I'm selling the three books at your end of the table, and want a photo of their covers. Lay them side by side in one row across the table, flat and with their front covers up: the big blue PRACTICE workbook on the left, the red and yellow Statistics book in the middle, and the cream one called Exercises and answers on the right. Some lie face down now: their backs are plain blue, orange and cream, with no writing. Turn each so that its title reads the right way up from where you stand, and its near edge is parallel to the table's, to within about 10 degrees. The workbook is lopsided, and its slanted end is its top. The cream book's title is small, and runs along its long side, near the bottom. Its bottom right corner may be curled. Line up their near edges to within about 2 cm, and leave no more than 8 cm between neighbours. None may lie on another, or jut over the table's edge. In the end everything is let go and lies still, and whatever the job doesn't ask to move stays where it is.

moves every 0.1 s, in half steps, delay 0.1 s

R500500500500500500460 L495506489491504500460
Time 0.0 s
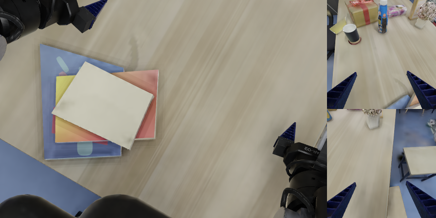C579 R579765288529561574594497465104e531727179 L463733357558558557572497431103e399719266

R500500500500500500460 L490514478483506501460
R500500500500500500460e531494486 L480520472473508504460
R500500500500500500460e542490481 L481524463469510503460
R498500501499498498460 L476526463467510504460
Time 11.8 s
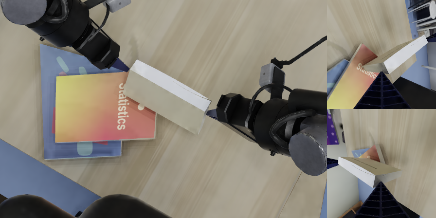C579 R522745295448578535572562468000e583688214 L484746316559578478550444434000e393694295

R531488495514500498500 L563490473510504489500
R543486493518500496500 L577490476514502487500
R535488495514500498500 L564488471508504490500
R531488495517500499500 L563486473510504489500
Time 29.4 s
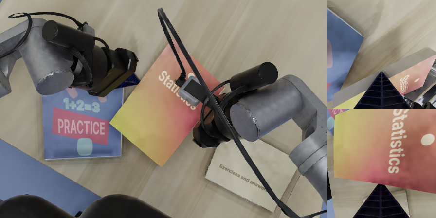C579 R518772293460591506557520580000e571686236 L487772317551586510572452550000e394709280

R515504528508482503500 L543508469497484493500
R498520521506490504500 L533522472497492493500
R480534514505494506500 L523538478497496495500
R477544513503498507500 L522544481497500495500
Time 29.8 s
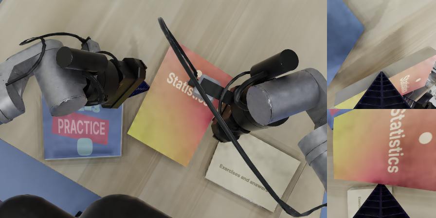C579 R525776296461592503547517587000e569687237 L491777314550585516565451559000e397715274

R472544511503500507500 L520544482497502493500
R473540513503502507500 L521542484497502493500
R473528513503500507500 L521530484496502495500
R474518510503500505500 L524516485496502495500
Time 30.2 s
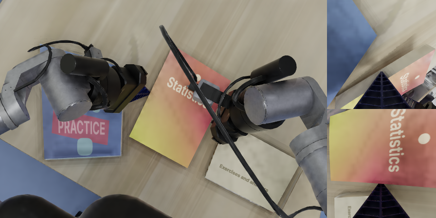C579 R525786296461592503547517587000e565692238 L491787314550585516565451559000e399717271

R480506509503500505500 L517504494498502492500e509508491
R487502506505498506500 L511498499498502492500e503504492
R496494502503500507500 L500492504497500495500
R507492497 L493490510
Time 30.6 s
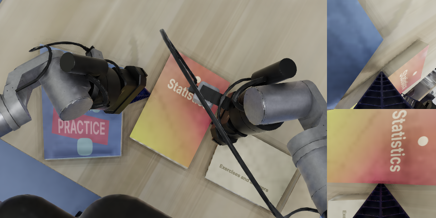C579 R526789296460591504546517587000e564693237 L491790314551585514565451559000e399718271

R511472495 L489470514
R514456492 L484454514
R506436495503498501500 L479438512
R501426497 L473430508502496499500
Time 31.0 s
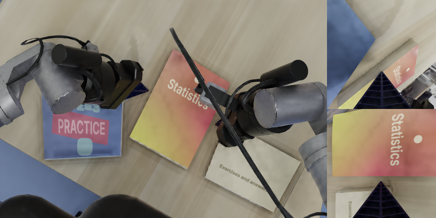C579 R528783295458591504546517587000e569691235 L489783315552584514564451559000e396715272

R480442505510496502500 L453444504502490499500
R459462512514494502500 L438462495500486500500
R456476509512492503500 L439478493500486500500
R457484511512492503500 L441484492502486499500e460484450
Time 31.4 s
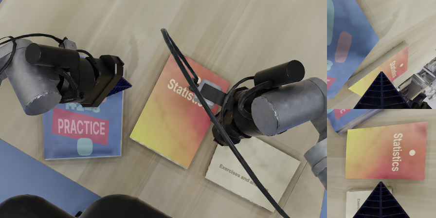C579 R523773296457590509543512589000e573687233 L479773315551584518560450563000e387710269

R452488515514492502500 L431488490500484500500e458482442
R443490515515492504500 L425490490500482500500
R463496506508494503500 L454492497500490500500
R465498505510494502500 L454496495500490500500
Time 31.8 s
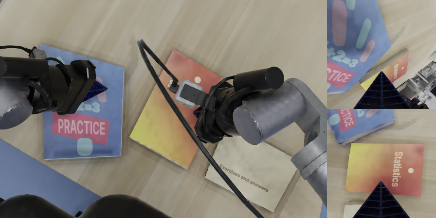C579 R514770299455588515539504592000e572688234 L467771313549584523553450569000e379706258

R452498511514494502500 L439494493502486499500
R436498510515492504500 L423498487501482502500
R462500504508494503500 L453498493501490502500
R465500505508494503500 L454498495500490500500
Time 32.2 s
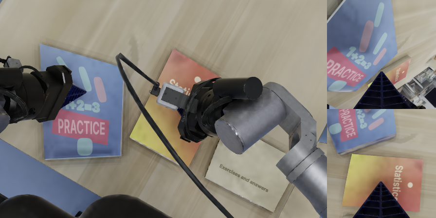C579 R505770302453586522535496594000e570690234 L456771311547584527546450573000e373701249

R455502512512492503500 L440498494502486499500
R439504510514490502500 L422504489501482502500e483468435
R463504506507496501500 L453500493500488500500
R462504504508496503500 L454502495500488500500
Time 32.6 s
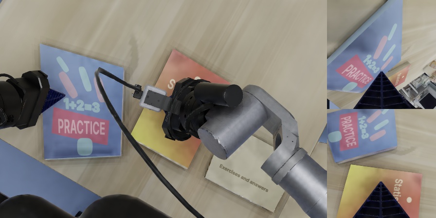C579 R496770304451583526530488595000e567692236 L444771310544584531539450577000e370696240

R460506509512494503500 L447502496502488499500
R454506506511492504500 L440506490499488503500
R466504507507494501500 L451504494499488503500
R480504505 L471502498500492500500
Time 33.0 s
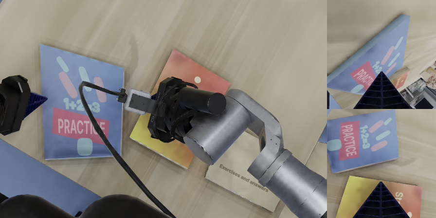C579 R488771306448580530527482595000e564695237 L435772308542584535533450580000e368691234

R484504503504498500500 L477502497502494499500
R485504505505498502500 L475502498
R483504501503498503500 L475504498500494500500
R487504501 L478502501e502498486
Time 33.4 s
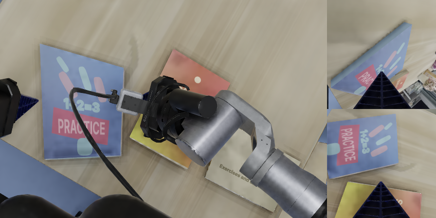C579 R485771307447579532525479594000e562696237 L430772307541584536530450581000e368689230

R489504501503498501500 L482500499
R489504501 L484500499501496502500
R491504500503500501500 L484502499
R489502501504498500500 L487500500500496500500
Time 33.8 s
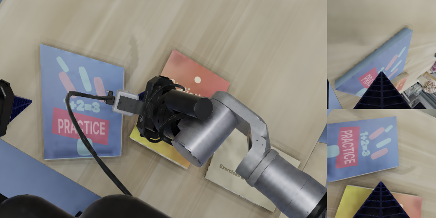C579 R482772308447578533525477594000e561697238 L427773307540584537528450582000e368688228

R491502500 L487500501
R493502499 L490500502
L495498503
L496498502
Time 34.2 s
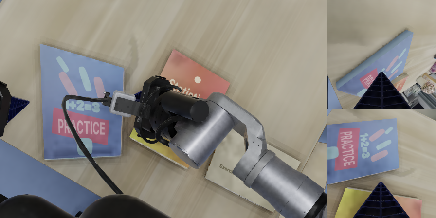C579 R481772308446577534524475594000e560698238 L426773307539584538527450582000e368688227

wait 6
R497516499 L503516501
R496532500 L503532501
R492550497498502501500 L506550499500498500500
R492558497 L508558498
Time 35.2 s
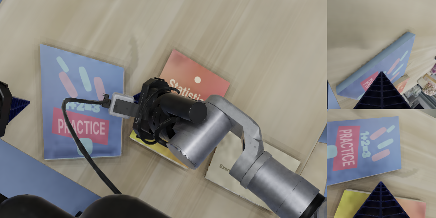C579 R480777308446577534524475594000e558700237 L425777307539584539527450582000e369690228

R494556496 L510554498
R497548499 L506548499498500501500
R496534500 L506536499
R495526498 L510526498
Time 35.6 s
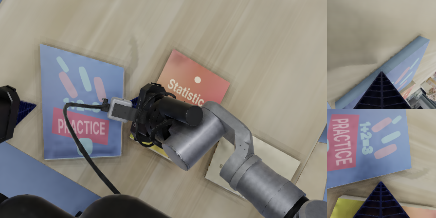C579 R478787308446577534524475594000e553704237 L426787307538584539527450582000e372696229

R487514500 L517516499
R481506498 L523508498e518522492
R487500500 L519502498e514516492
R488498497 L513498500
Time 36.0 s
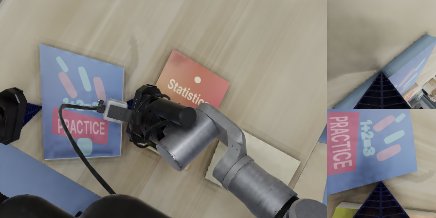C579 R476789308446577534524475594000e550705237 L429790307538584538527451583000e375700228

R485496496 L513496500
R480494496e496492511 L517496499
R478492495e496492511 L520496500
R475490494 L522494499
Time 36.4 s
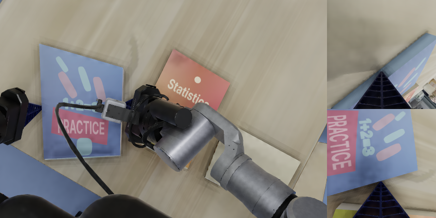C579 R476790308448578534525476594000e550704238 L429790307536585538528451583000e376701228

R470488492 L526492499
R468488493 L528492498
R468488493 L528492498
R468488493 L528492498
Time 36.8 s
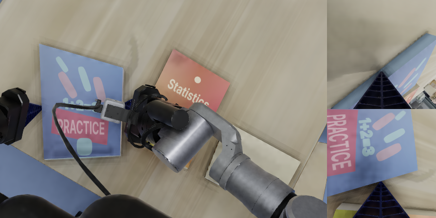C579 R476790308449579535525475593000e550704238 L429790307535585538528451583000e376701227

R468488493498498505500 L528492498502502495500
R468488493498498505500 L528492498501502493500
R468488493501498506500 L528492498499502494500
R468486493501498506500 L526492499499500494500
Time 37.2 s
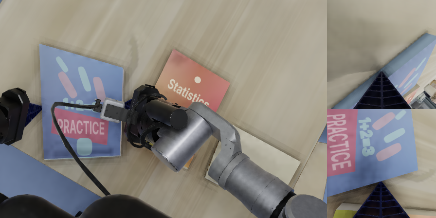C579 R476790308450579535526475594000e549704239 L429790307535585539528451583000e377701227

R468486493499496507500 L526492499501502493500
R468486493499496507500 L528492498501502493500
R469486494501498506500 L528492498499500494500
R469486494501498506500 L528492498499500494500
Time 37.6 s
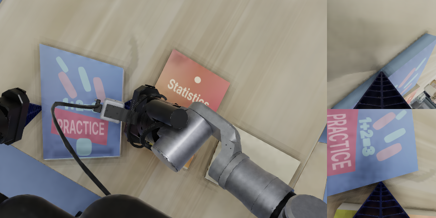C579 R476790308449579534525476594000e549704239 L429790307534585539528451583000e377701227

R469486494501496506500 L528492498501502493500
R469480494501496506500 L528486498501502493500
R467474495499498507500 L528480498500502491500
R467462495501498506500 L529468500500502491500
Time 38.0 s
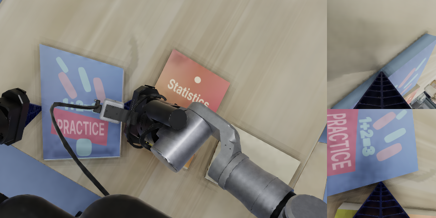C579 R476790307450580534525476594000e550704239 L429789307534586539528451583000e377701227

R466450498502498508500 L529462500501502493500
R465448501504496509500 L529462500501500493500
R465452501504496509500 L526466499501502493500
R464464499502496508500 L527476501501502493500
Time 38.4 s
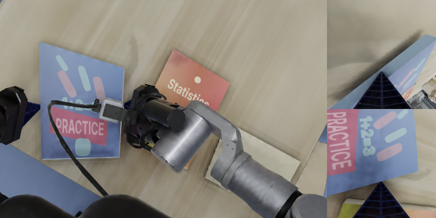C579 R476785307450580534525476594000e552702239 L430784307535585539528451583000e376699226

R465472501502498508500 L528486498499502494500
R467478500502498508500 L528490498499502494500
R467478500502498508500 L528488503501502493500
R467478500502496508500 L528488503501502493500
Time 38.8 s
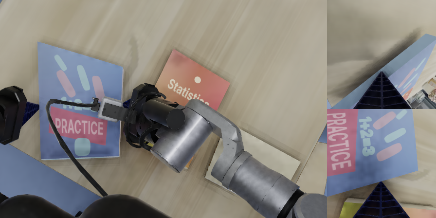C579 R476784307450580534525476594000e552702239 L429783306535586538528452583000e375699226

R466478498502496508500 L528488503501502493500
R467480500502498508500 L529488502501502493500
R467480500502498508500 L529488502501502493500
R467480500502498508500 L529488502503502492500
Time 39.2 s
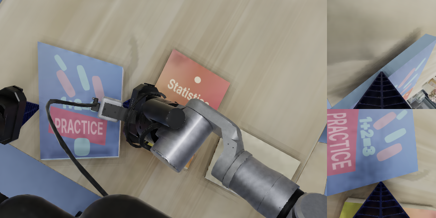C579 R476784307450580533525476594000e552702239 L429783306534586538528452583000e375699227

R472480506502504510500 L535490519503508492500
R475478514503510512500 L540490534501516493500
R478478519504516514500 L545490550501524493500
R478476523505520515500 L546492556499528494500
